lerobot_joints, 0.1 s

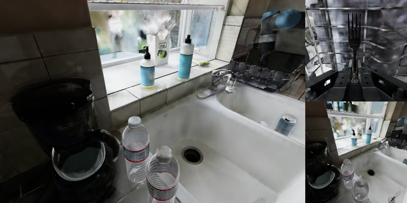R joints -225 -33 40 -84 -98 -45, 631 -482 93, -25 6 -97, 0 -100 -7, 7. Camera 391 557 404, 65 -53 -54, -63 -78 1
{"j1.pos": -224.8, "j2.pos": -33.0, "j3.pos": 39.7, "j4.pos": -83.9, "j5.pos": -97.5, "j6.pos": -44.7, "grip.pos": 9}

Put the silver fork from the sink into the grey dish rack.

{"j1.pos": -224.8, "j2.pos": -32.6, "j3.pos": 40.4, "j4.pos": -84.7, "j5.pos": -97.3, "j6.pos": -44.8, "grip.pos": 0}
